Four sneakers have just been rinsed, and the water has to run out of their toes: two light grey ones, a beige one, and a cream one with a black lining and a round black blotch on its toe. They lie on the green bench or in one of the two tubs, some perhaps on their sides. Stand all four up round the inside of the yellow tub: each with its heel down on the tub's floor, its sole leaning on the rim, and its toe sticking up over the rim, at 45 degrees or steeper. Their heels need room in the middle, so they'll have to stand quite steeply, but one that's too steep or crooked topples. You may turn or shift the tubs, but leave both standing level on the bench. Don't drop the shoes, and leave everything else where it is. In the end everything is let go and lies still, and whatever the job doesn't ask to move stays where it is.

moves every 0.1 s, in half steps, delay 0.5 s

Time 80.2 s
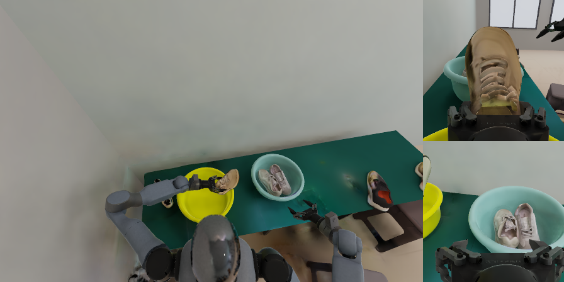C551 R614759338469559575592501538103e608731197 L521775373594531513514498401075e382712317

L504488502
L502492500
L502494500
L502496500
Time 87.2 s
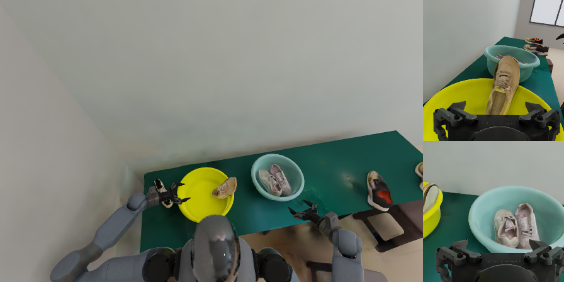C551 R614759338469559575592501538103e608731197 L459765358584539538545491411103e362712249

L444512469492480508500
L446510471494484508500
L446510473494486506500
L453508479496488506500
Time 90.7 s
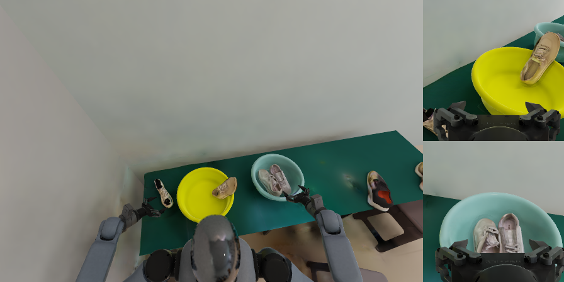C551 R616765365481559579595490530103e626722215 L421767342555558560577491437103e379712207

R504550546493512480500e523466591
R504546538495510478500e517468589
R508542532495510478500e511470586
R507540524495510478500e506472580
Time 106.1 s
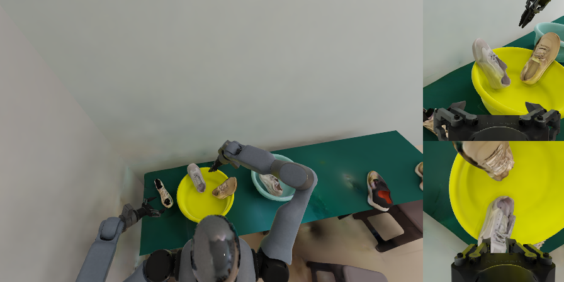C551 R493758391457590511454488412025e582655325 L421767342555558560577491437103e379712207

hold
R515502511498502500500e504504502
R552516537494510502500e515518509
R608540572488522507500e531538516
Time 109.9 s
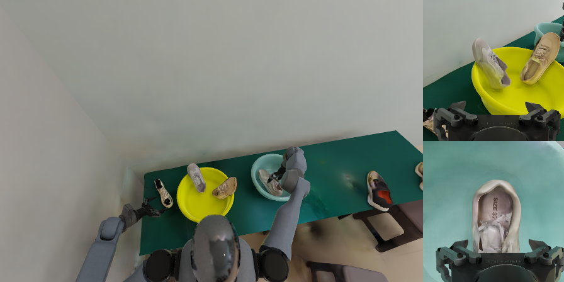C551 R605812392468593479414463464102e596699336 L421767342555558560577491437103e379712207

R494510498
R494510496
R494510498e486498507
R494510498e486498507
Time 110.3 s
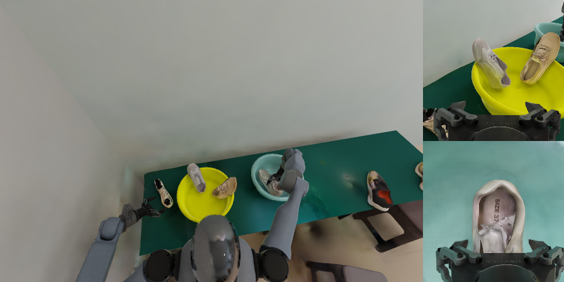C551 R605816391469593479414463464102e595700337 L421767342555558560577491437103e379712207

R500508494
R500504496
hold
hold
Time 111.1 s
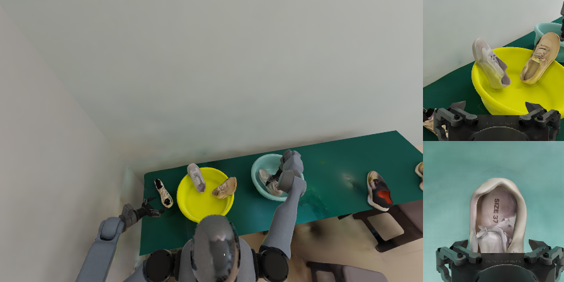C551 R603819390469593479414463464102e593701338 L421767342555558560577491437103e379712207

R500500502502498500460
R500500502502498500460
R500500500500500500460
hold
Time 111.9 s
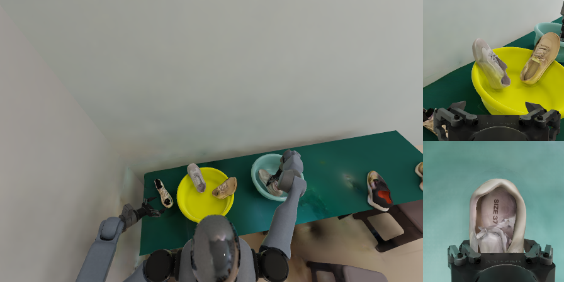C551 R604819390470593479414464463080e593701338 L421767342555558560577491437103e379712207

R510464507506500502490e513466489
R521428513514498505490e525430477
R529396516520498507490e536404462
R525380509525496509490e543390446
R510372501529494510490e546384427
R492372496529492512490e548390415
R475380491529490516490e545408409
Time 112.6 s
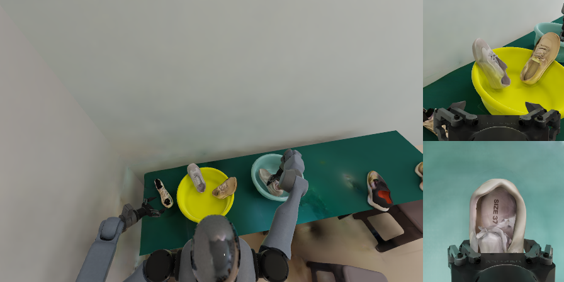C551 R605814391469593481415464462080e595696336 L421767342555558560577491437103e379712207

R465392490529490516490e541424408
R463408486527490515490e536442416
R463430488521490513490e526460432
R475458491512494507490e516480459
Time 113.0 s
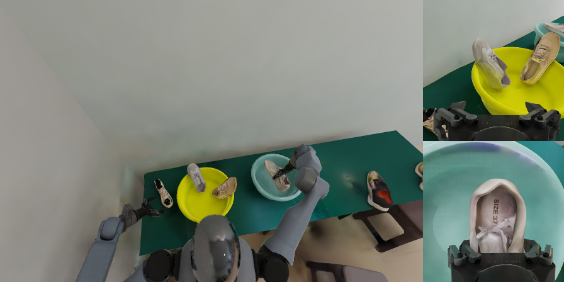C551 R609790393464593497419467452080e603676325 L421767342555558560577491437103e379712207

R490484495e507492482
R496496496
hold
hold
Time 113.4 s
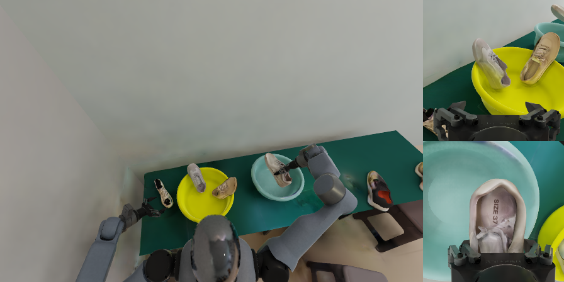C551 R603769392454588513426470440080e611661308 L421767342555558560577491437103e379712207

hold
R484494505502496500490e496498502
R439480513504480500490e483490513
R371458519506460498490e463482526
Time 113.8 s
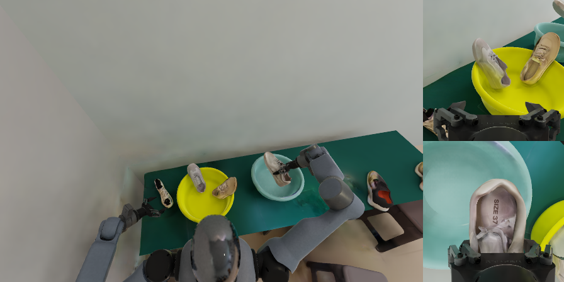C551 R601766391452587515428471437080e612659304 L421767342555558560577491437103e379712207

R308444514508442498490e446472535
R267440496508426496490e432470542
R250446467508416494490e420472546
R242450438508412494490e414472543
R255462409508410492490e412476541
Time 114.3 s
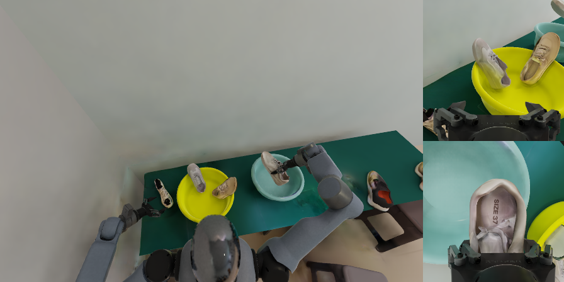C551 R593763392452587512433473430080e610658305 L421767342555558560577491437103e379712207

R280472390508412492490e412482537
R315482382506420492490e418488530
R358490389504432492490e429492526
R399496411502448494490e445496519
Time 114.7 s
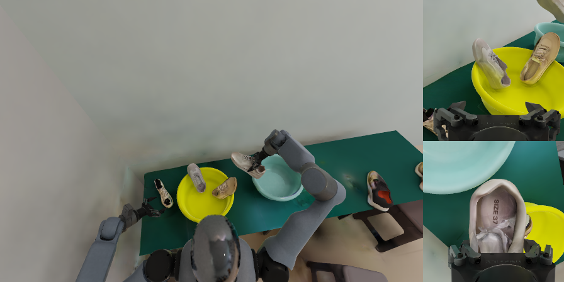C551 R547751390455589492478481404080e596652313 L421767342555558560577491437103e379712207

R443500445502470496490e466498510
R481502477500488498490e488500505
R498502494
hold
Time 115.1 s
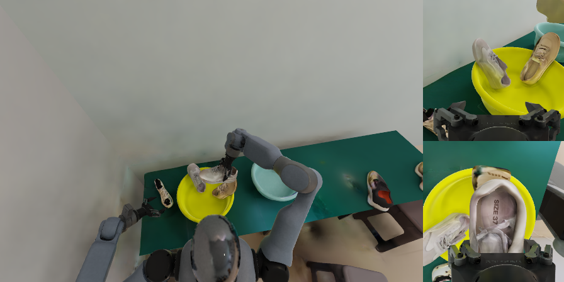C551 R505745369472593475536486408080e579648320 L421767342555558560577491437103e379712207

hold
hold
R494508498498498502490e500506506
R480530497494492508490e499526524
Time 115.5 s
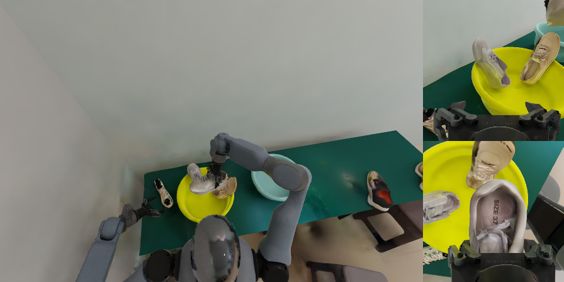C551 R495745359479594471553486416080e572648322 L421767342555558560577491437103e379712207

R464558492491482517490e498554546
R447584483485476527490e499580562
R434598469480474533490e498604570
R430606458478474537490e496622568
R425602448478476543490e497632560
R427594442476480543490e497636548
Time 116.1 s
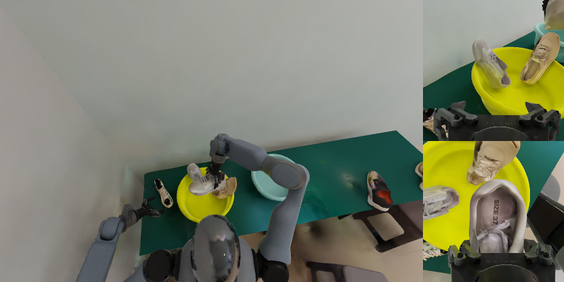C551 R492749359477592468557486419080e572652326 L421767342555558560577491437103e379712207

R435580439476486541490e496630534
R443564443482490537490e497614522
R459546454486494529490e499588512
R474524471489498517490e498554504
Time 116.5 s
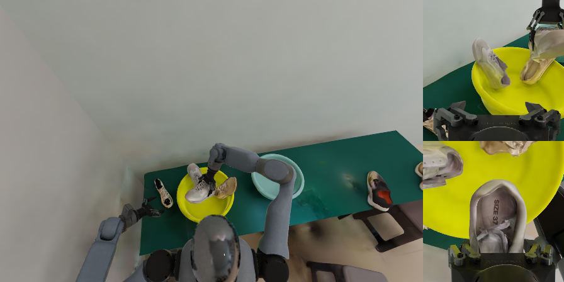C551 R479768352463579451575494434079e572673339 L421767342555558560577491437103e379712207

R487508491496500506490e498522502
R492496498
R494496500
hold
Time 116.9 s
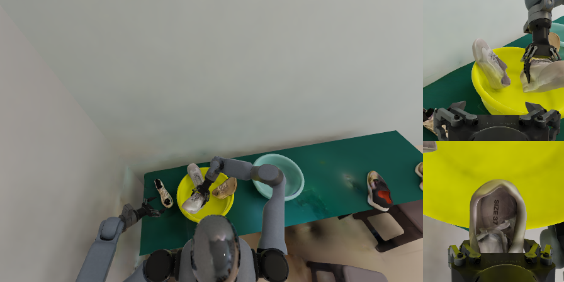C551 R467784340450558436582507443079e571696345 L421767342555558560577491437103e379712207

hold
hold
hold
hold
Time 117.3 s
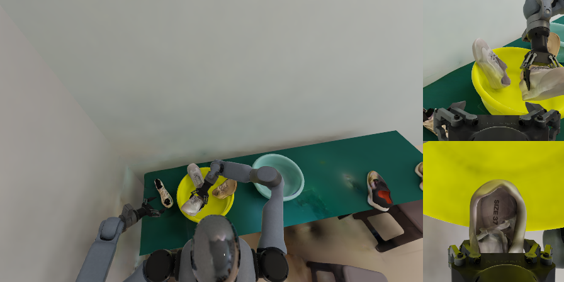C551 R465786338448554434581509443079e571703346 L421767342555558560577491437103e379712207

hold
R500516502498496500490
R498532504496494500490
R498550504
R502554504e496558498
R504550502e502556496
R500534502
R502520506
R502518502
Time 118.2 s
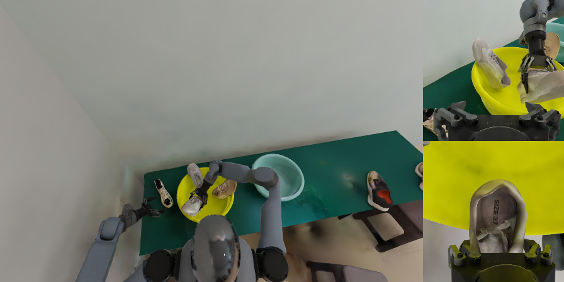C551 R463790338449552432583510445079e568706346 L421767342555558560577491437103e379712207

R502520500
R504522500
R502518500e500524496
R502516500e502522496
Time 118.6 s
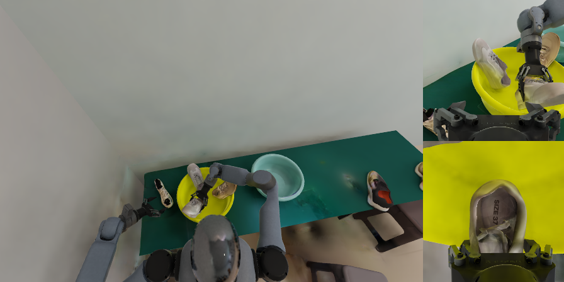C551 R464798339449552432583509445079e567715346 L421767342555558560577491437103e379712207

R502508500
R506510504
R504510504
R504512502
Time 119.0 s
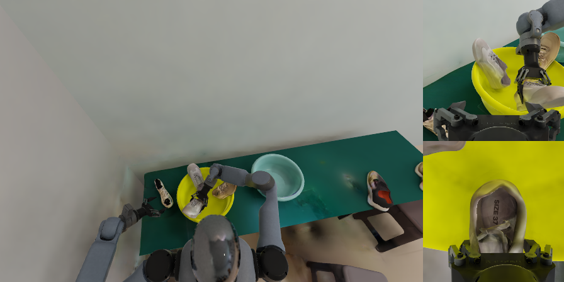C551 R464801339449553432583509445079e567717346 L421767342555558560577491437103e379712207

R504512500
R504508498
R504504500
R502504500
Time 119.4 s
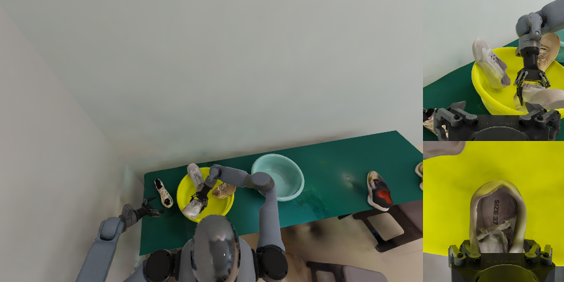C551 R463803339449552432583509445079e567719346 L421767342555558560577491437103e379712207

R502504500
R504502500
hold
R502502500500500498525
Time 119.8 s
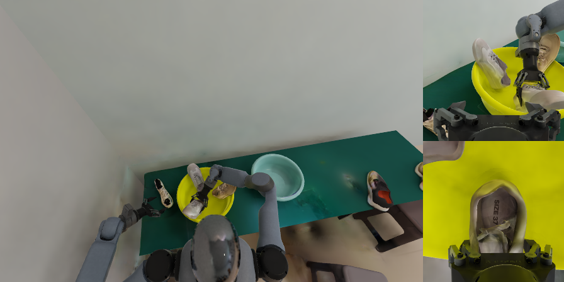C551 R464804339449552432583509445079e567720346 L421767342555558560577491437103e379712207

R502502500500500498525
R500500500500498500521
R500500500500498500507
hold
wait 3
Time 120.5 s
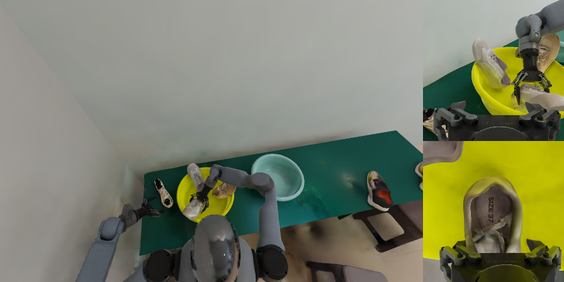C551 R464805339449553432583509445099e566720346 L421767342555558560577491437103e379712207

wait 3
R511460515502502504500e524478499
R536372542511502511500e576428492
R559298557521502519500e613388480
R548320537521500517500e597402473
R522416503510498507500e543456484
R503484488
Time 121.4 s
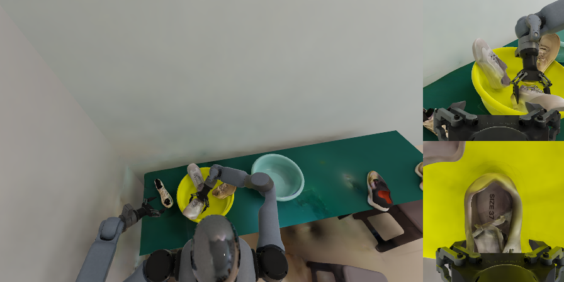C551 R464804339449552431583509445103e568718345 L421767342555558560577491437103e379712207

R502502496
hold
hold
R506502502e506500498
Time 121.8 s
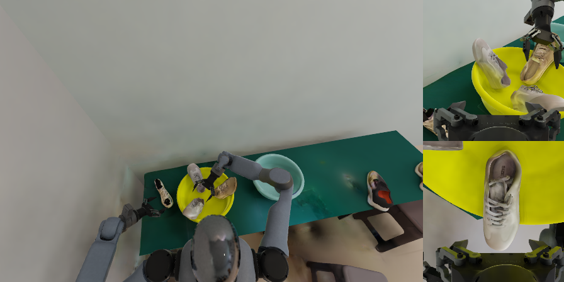C551 R473773348443554438581523446103e583704342 L421767342555558560577491437103e379712207

R518500505500506498500e520500493
R535498510498510498500e539500484
R553494513496514498500e555500475
R567492514496518496500e570500464
R579492512496522496500e584502451
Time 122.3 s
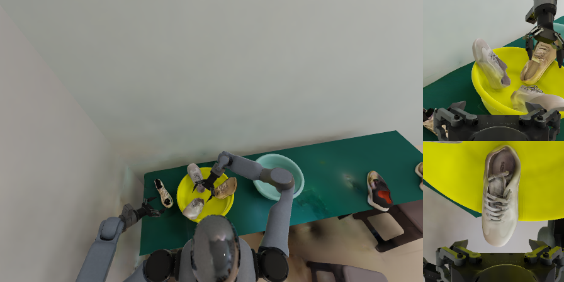C551 R473772347443555438581523447103e585703342 L421767342555558560577491437103e379712207

R589490509496526496500e593502439
R598490503494528494500e598502425
R604490496494530494500e599504411
R608488488494532496500e598504395
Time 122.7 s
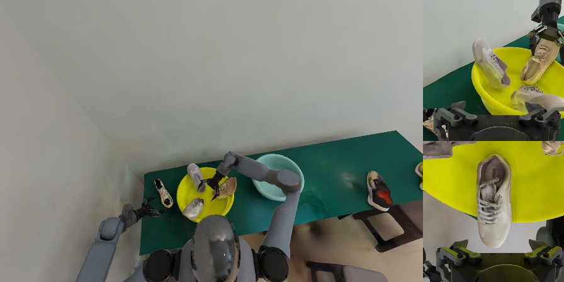C551 R482772349439555442577521439103e593703338 L421767342555558560577491437103e379712207

R609490480494536496500e596504381
R609490472494536494500e587506367
R604488462494536494500e574506358
R598488455494536494500e560506351
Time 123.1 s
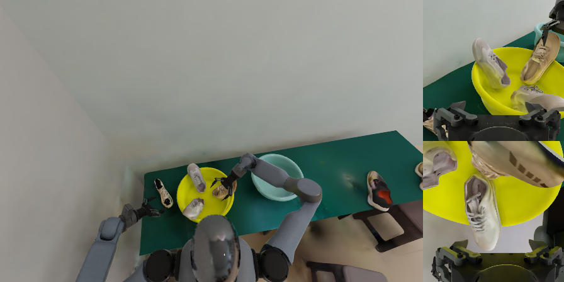C551 R501770352431555453564515424103e612703324 L421767342555558560577491437103e379712207

R589490449494536494500e546506343
R579490446494536496500e530506342
R571494442494536494500e515506341
R563496441496536494500e500504344
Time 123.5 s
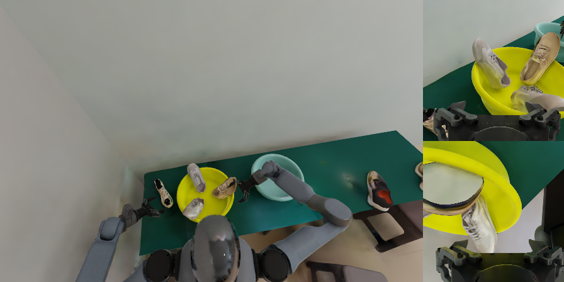C551 R525769348423557470541509409103e631704298 L421767342555558560577491437103e379712207

R553494439496534494500e486504351
R543494442496532494500e475506363
R533494448498528494500e467506378
R525496453498526494500e462506392
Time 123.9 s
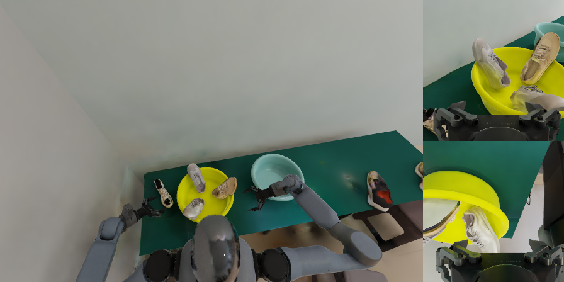C551 R544767339420559489515502401103e639706266 L421767342555558560577491437103e379712207

R518496459498524496500e461504406
R512496465498520496500e462504424
R508498472498514496500e469502442
R505498480498510498500e476502459
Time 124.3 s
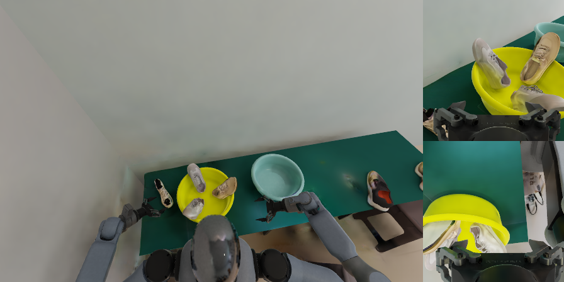C551 R556767327423563507489498401103e637706236 L421767342555558560577491437103e379712207

R503498490500506498500e485502475
R502498496e493500490
hold
hold
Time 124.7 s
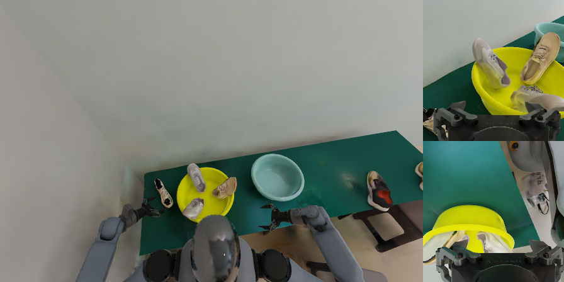C551 R560767319427566518473496404103e629707218 L421767342555558560577491437103e379712207

hold
hold
L496504504500504506493
L492506508501510510493
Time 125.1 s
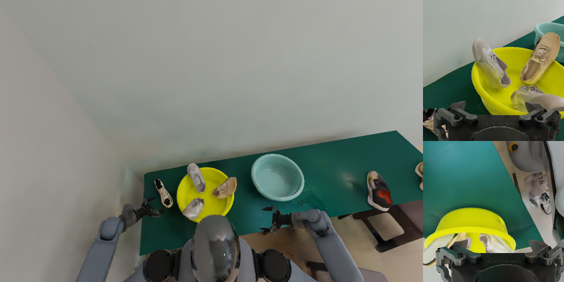C551 R561767317428567520469496405103e626707213 L421767342555558560577491437103e379712207

L491514517501520516494
L487524523501526522500
L487524523503526526500
L489524521503526526500
L493522518503528524500
L493520520503528524500
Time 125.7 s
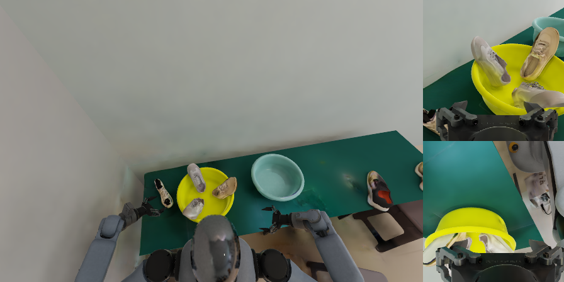C551 R561766317428567520469496405103e626707213 L421768343555561557574496433098e377712210

L491520519501528524500
L493520518501528524500
L491520519503528524500
L493518516503528524500
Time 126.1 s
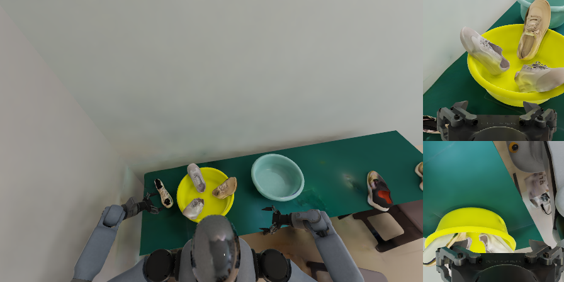C551 R561766317428567520469496405103e626707213 L418773347554570547558510419096e370710222

L493518516503526524500
L495518518503528524500
L495518516501528524500
L495516516503528524500
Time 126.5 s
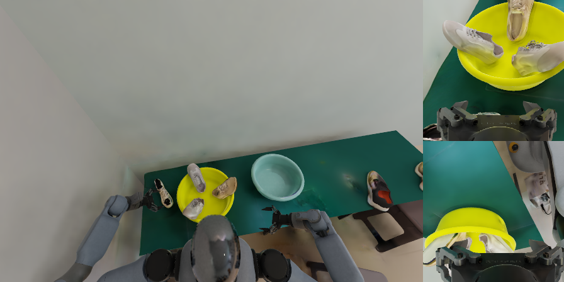C551 R561766317428567520469496405103e626707213 L417778351549579538537520409096e365708234

L495518516503528524500
L495518516501528524500
L495518516501528524500
L495518516503528524500
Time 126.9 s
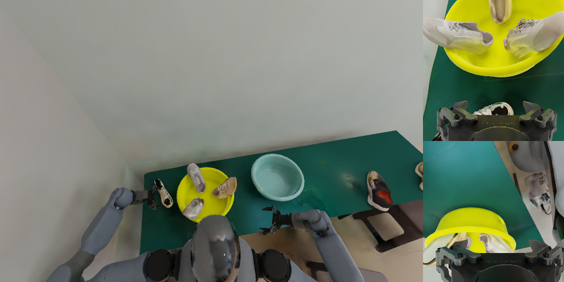C551 R561766317428567520469496405103e626707213 L415782354541586530514527405096e362708244

L497518516503528524500
L497518514501528524500
L497520514501528524500
L495520514503528524500
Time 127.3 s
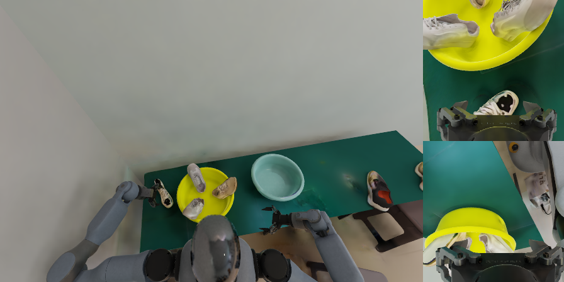C551 R561766317428567520469496405103e626707213 L413786358530592525489529405096e361708254

L495522512501528524500
L499524512501530524500
L499524514501530524500
L497526510501528524500
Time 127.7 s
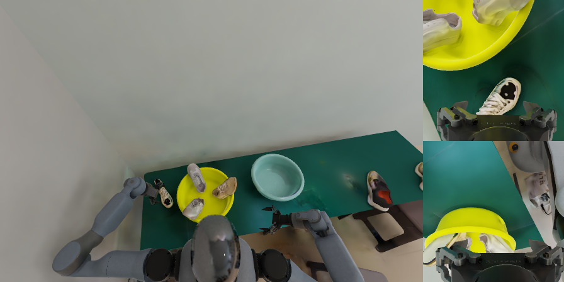C551 R561766317428567520469496405103e626707213 L412789361517596522464527411096e361708263

L499528510501528524500
L498530508499528524500
L502518504499518512500
L502516500501514510500
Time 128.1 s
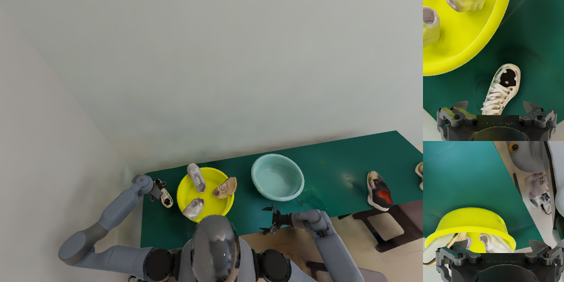C551 R561766317428567520469496405103e626707213 L410793365504597522442520421096e362708271

L496518504503516514500
L504522500499516512500
L504516502498512508500e505492518
L502514502500510508500e503490514
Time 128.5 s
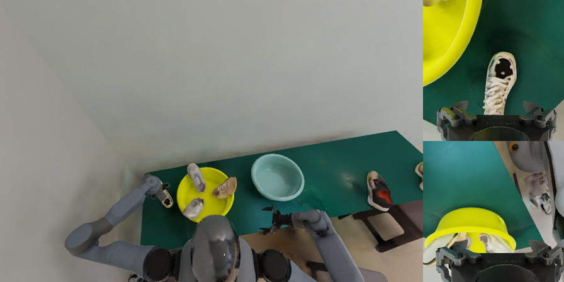C551 R561766317428567520469496405103e626707213 L408798368492597524426510434096e363708278

L498510504502508508500
L502512502500508506500
L502512502500510506500
L502510500500508504500
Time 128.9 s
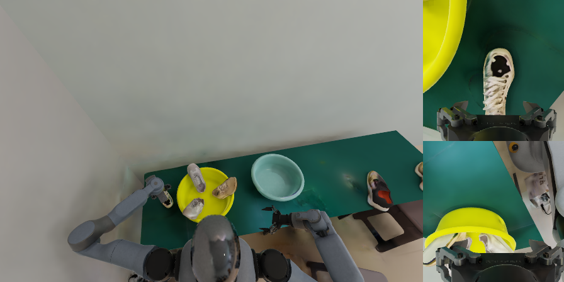C551 R561766317428567520469496405103e626707213 L408802369486596526419504442096e363709281

L504506498
L504502500
L504502500
L504502498
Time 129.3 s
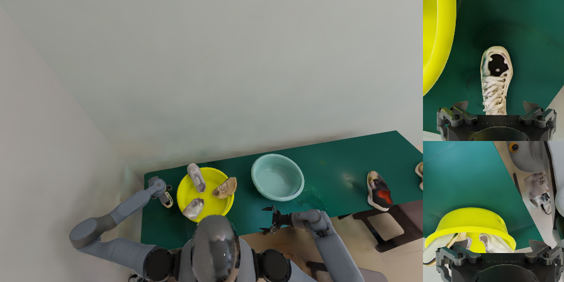C551 R561766317428567520469496405103e626707213 L407804370482594528416500446096e364708283

hold
hold
hold
hold
